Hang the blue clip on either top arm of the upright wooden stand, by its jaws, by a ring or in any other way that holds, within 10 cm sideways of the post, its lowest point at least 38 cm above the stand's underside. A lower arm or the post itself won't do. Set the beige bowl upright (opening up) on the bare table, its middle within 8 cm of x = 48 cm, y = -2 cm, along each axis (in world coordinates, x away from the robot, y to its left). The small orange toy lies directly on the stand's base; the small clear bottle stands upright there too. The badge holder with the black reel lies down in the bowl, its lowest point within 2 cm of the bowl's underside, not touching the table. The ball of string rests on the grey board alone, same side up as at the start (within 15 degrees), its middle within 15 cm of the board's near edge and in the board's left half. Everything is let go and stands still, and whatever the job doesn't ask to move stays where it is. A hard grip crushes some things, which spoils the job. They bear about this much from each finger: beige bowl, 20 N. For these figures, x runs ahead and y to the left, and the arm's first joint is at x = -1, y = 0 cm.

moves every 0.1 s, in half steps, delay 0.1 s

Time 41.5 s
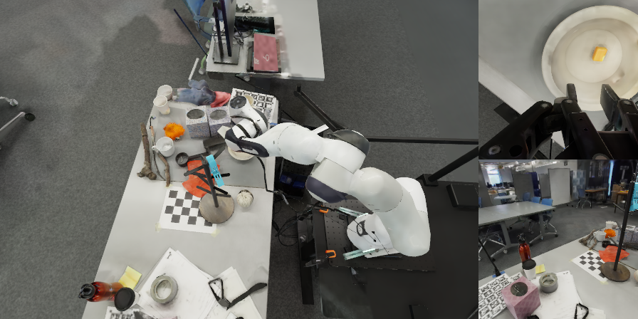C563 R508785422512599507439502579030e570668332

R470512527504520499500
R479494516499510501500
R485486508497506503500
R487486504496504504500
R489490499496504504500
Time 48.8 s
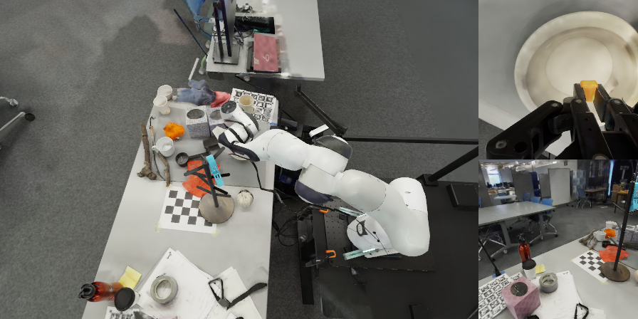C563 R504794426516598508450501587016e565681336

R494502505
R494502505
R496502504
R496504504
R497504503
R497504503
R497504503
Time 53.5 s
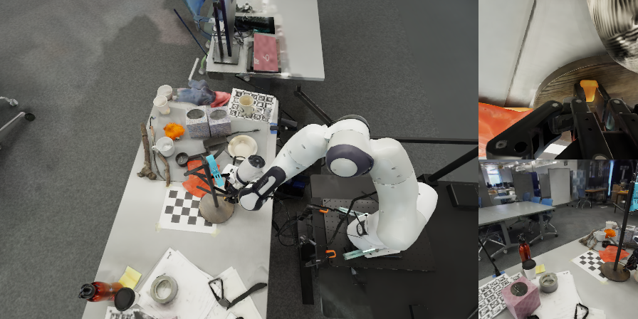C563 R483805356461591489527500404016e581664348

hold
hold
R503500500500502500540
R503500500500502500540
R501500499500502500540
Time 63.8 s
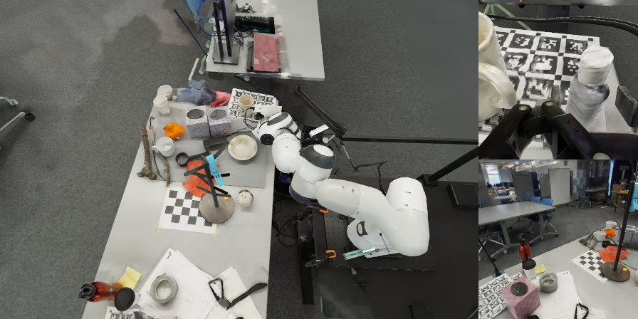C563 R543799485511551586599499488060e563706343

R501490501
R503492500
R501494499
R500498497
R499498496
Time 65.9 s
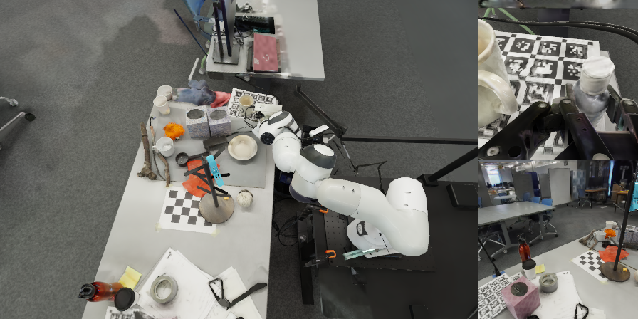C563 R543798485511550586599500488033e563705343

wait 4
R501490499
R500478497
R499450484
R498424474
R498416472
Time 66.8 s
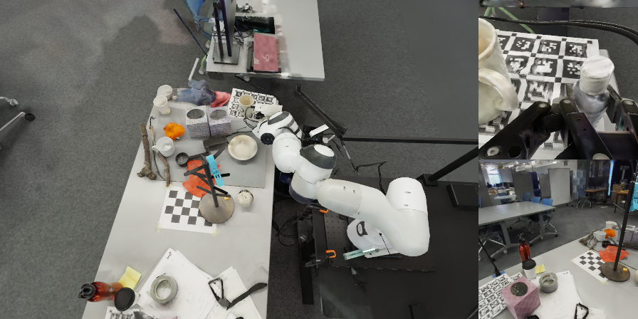C563 R542796484511551585599500488033e563703342

R500420470
R504442480
R508464490
R508478500
R507484507
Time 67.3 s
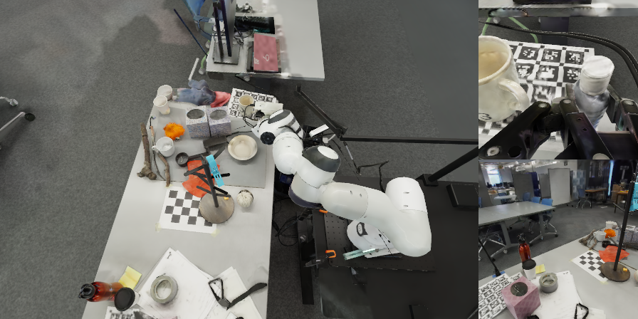C563 R542787479511551585599501487033e561695336

R504484510
R499482511
R498482510
R497486508
R497492506
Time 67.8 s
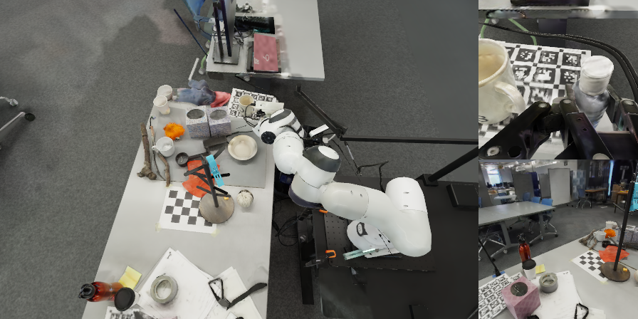C563 R543786479511551586599500487033e561695336

R497498503
hold
R499504501
R499504501
R499504501
R499504501
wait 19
R506494486
R511492471
R527482429
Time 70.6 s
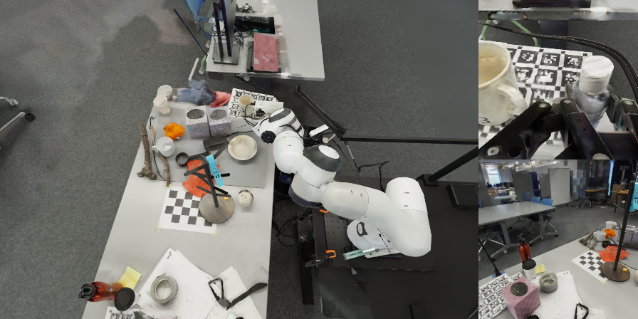C563 R542786479510551586599500488033e561695335

R543470390
R561458353
R570448328506504500490
R574444317507504502490
R575440315507506502490
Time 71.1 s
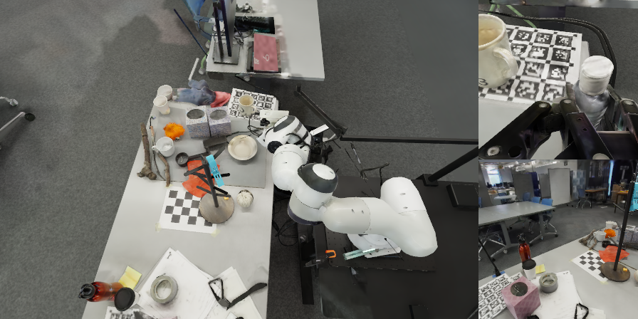C563 R547784460508553584600499491033e557695317

R560440316507506502490e520490293
R544442317507504505490
R523448314504498504490e560444313
R509454311501496507490
R503460308498492507490
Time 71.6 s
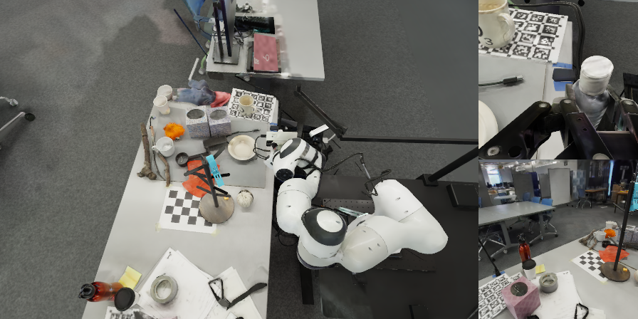C563 R550778424505551586600498495033e562693280

R502460309497490503490
R499462314497488503490
R493464317496488504490
R480472324494488503490e639350430
R470480330494488503490e635346461
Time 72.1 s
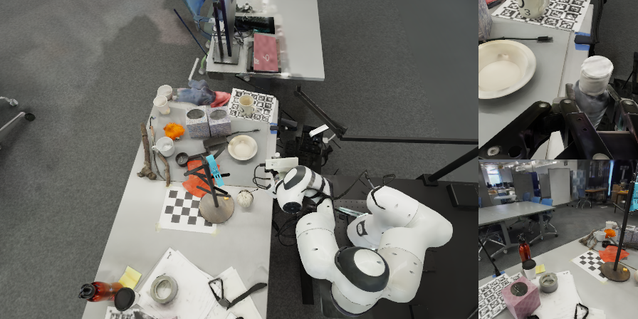C563 R543775390493551586600499509033e580682256

R458488335494490503490
R451494339493490501490
R444500337493488501490
R435504337493488501490
R423506351496488501490
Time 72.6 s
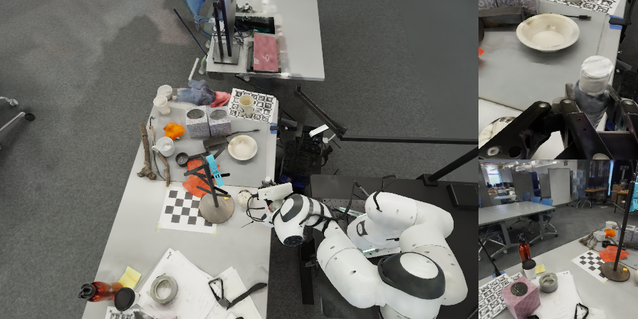C563 R530774362482552583598500521033e597667249

R414508364497488500490
R398512388501488499490
R384514405501488499490
R374518418504488499490
R365522429504488499490
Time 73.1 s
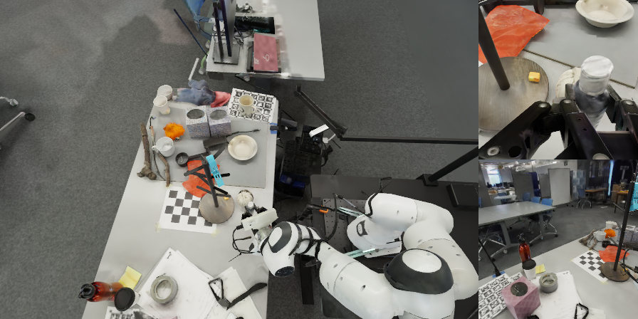C563 R509778336470553579594502535033e601663250

R368526450507490499490e434548511
R376530464508490500490
R402536503510494499490
R423540535510498499490
R448544561509502498490
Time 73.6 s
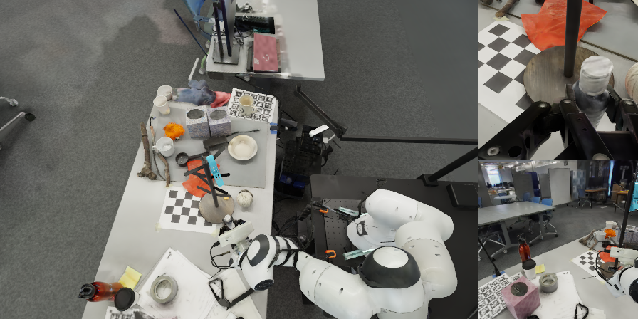C563 R485783325462552576590502544033e590670252

R460546572506502497490
R470542565
R475538555
R483530537
R489526524
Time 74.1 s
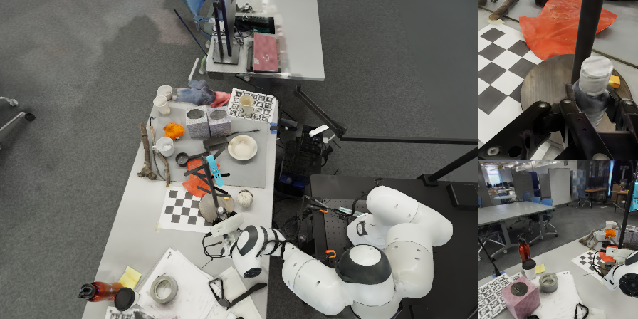C563 R478790337463551578590500543033e581680255

R497522511
R500518506
R503514503
R503512503
R504508504
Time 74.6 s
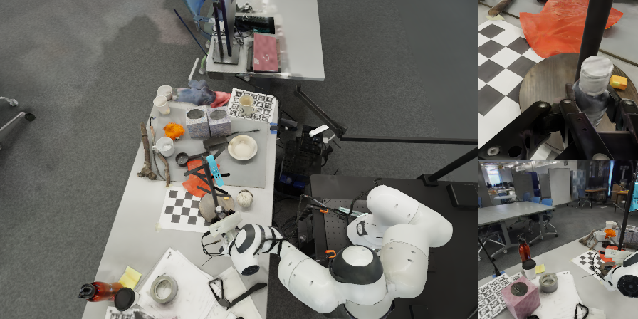C563 R476794338462550578589499545033e578684256

R505506506
R507504507
R508504506
R507504505
R507504505
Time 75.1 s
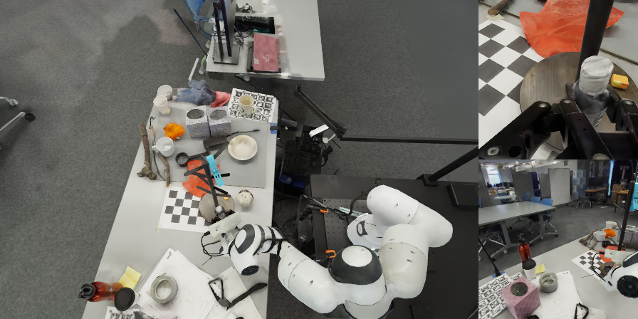C563 R476794338462550578590499544033e578684256

R507504505
R506504503
R506504503
R506504503500500500526
R506504503500500500526
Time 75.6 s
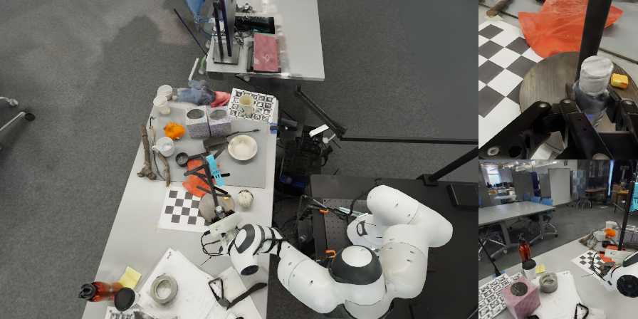C563 R476794338463551578590500543033e578685256

R506504503500500500526
R503500500500500500518
R499494496500500503510
R497492494
R497490494
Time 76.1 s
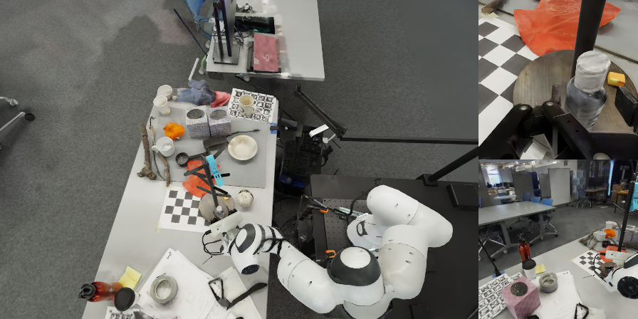C563 R477796339463550578590499543059e578686255

R497490494
R499490496
R499490496
R500494497
R503496500
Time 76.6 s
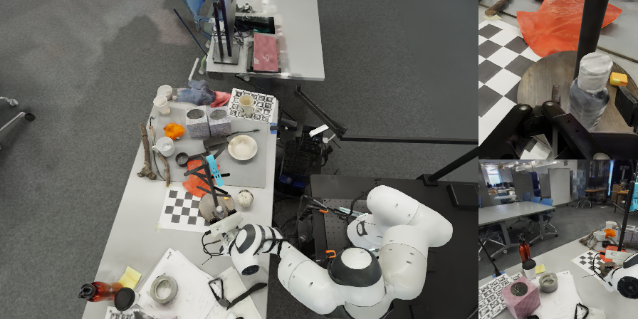C563 R477795339462550578590501543059e578686255

R507496496
R510492491
R518486475
R524478461
R538468435
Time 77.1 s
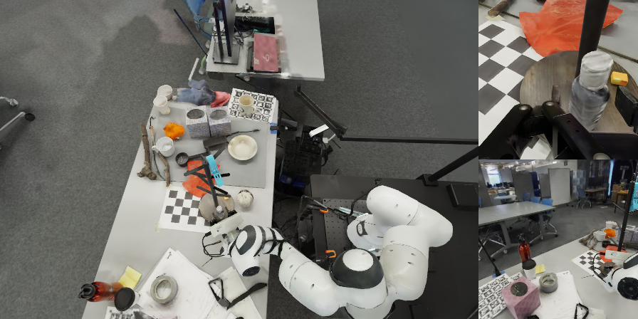C563 R477794337461550578590501544059e580685254

R552462417
R573454417497510503500
R593452424494516508500
R613450467486526518500
R630450506479534527500
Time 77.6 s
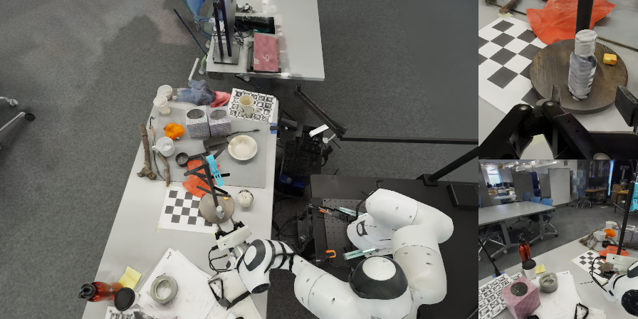C563 R485788322461550577590505543059e590677248

R643452559473544538500
R649456589467550547500
R640470616464552552500e538458503
R627480631465554554500e517484501
R604492641466552555500
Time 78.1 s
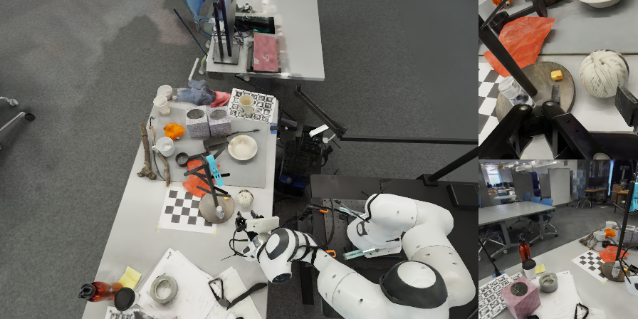C563 R508780335468552579592536514059e601669245

R581496648469552555500
R550504652476550554500
R527512660481548553500
R501524667482550554500
R486532675483550556500
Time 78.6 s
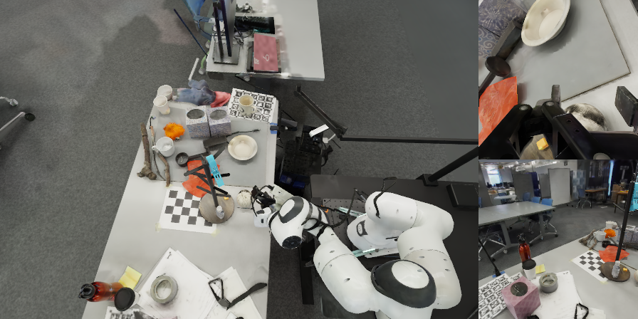C563 R524780361476559577572564473059e593674248

R461544674485552555500
R440560668483554553500
R424568648484550550500
R415570629485544546500
R425560598488534538500
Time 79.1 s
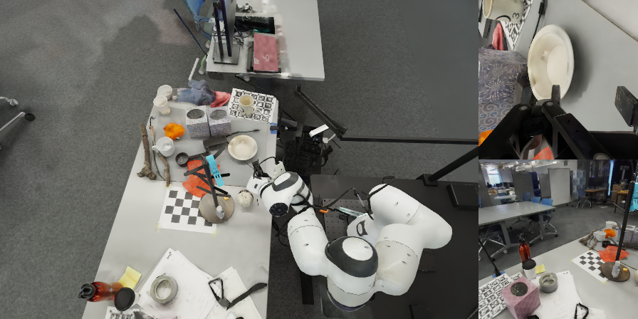C563 R520786391483560578532578446059e572685264

R437552574492526527500
R458538543497516514500
R474528521500510506500
R484522509
R491520505
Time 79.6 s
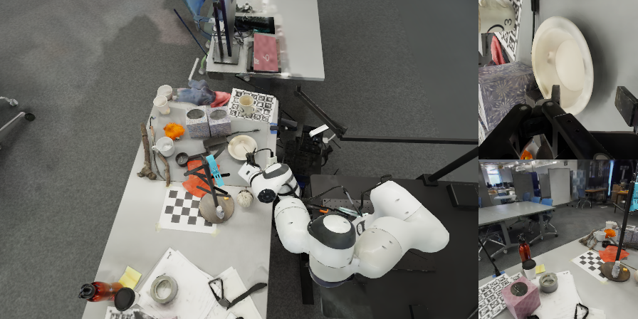C563 R511791402483562577512578439059e563688277

R495518507
R497516508
R497514508
R497512508
R498506507
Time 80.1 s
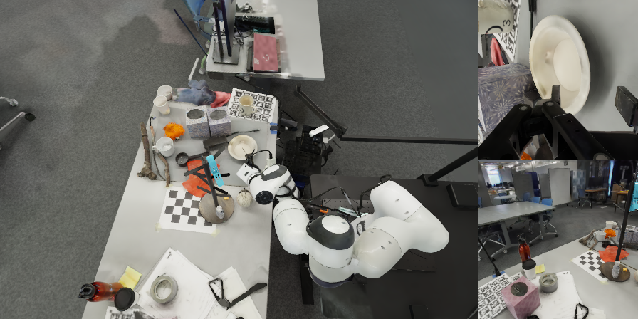C563 R511793402484561577512579440059e563689277

R500502506
hold
hold
hold
R499498496
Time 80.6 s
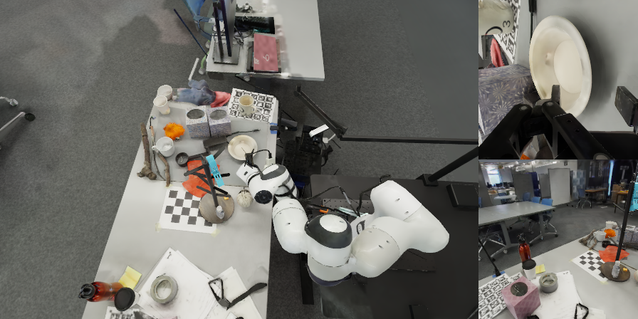C563 R510794403485561578512579440059e563690278

R499498496
R500498497
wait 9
R500504500499498499468
R498510504499498499468
R497522514499500499471
R493532525500500500481
R491542538500500500490
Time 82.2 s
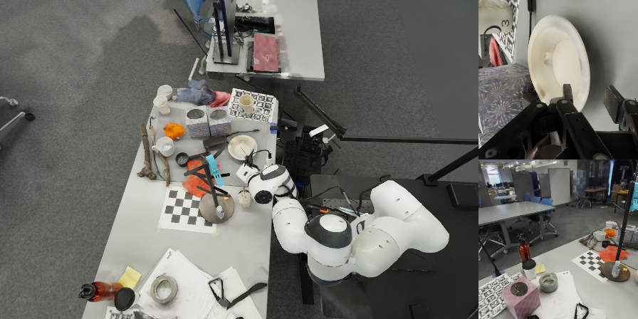C563 R511795403485562577512579439028e562691279

R486546548
R485546552
R482544552
R484542547
R484540545
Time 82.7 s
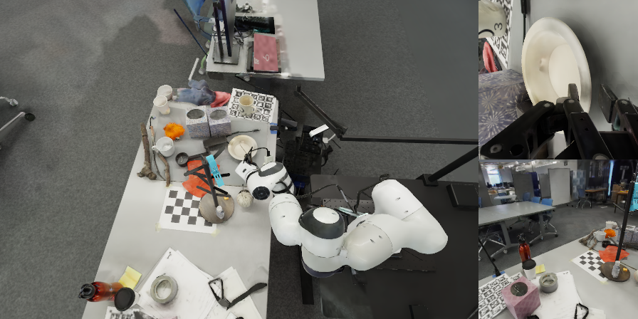C563 R510800409486563577512578439027e560694284

R486538538
R486536535
R487532528
R488528522
R491524517
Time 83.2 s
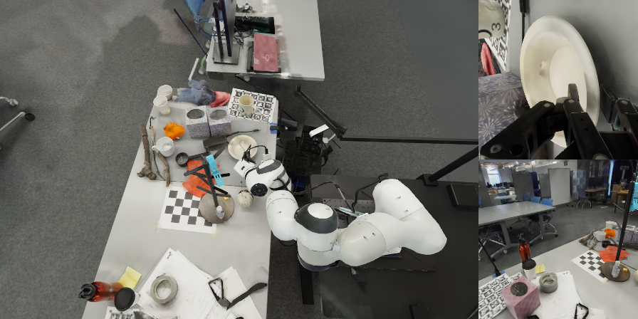C563 R509803413487562577512578439027e558698289

R492520512
R494520511
R495518510
R495518510
R497518508
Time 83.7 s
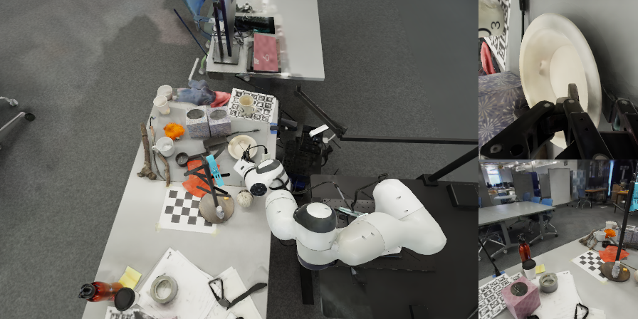C563 R508804414486562577512579439027e558699289

R498514507
R498508504
R500500500
hold
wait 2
R500500500500500500487
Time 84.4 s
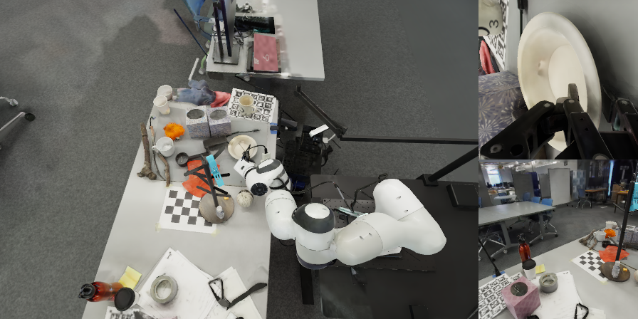C563 R508805415485562577512579440027e557702290

R499502499500500500487
R499500499503500500489
hold
R499488499507500502500
R497478497510500502500
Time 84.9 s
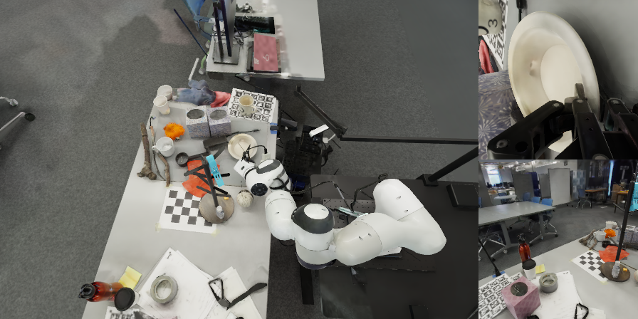C563 R508806415485561578513579440014e557703290

R497460497507500502500
R500442497507500502500
R504424496501502501500
R510412493496502498500
R513422488493502498500
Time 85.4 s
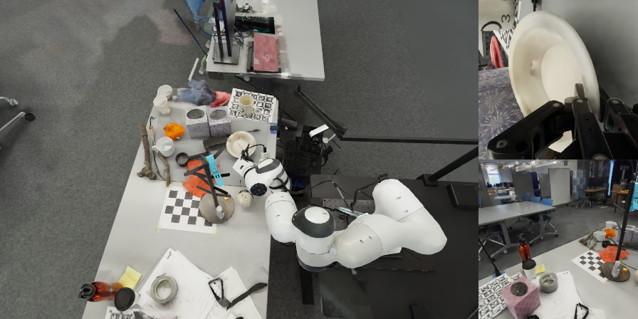C563 R505800417483558580512581443014e558702288

R518432484490502495500
R519454482490502495500
R522472483492502494500
R522482485495502494500
R522488488495502494500
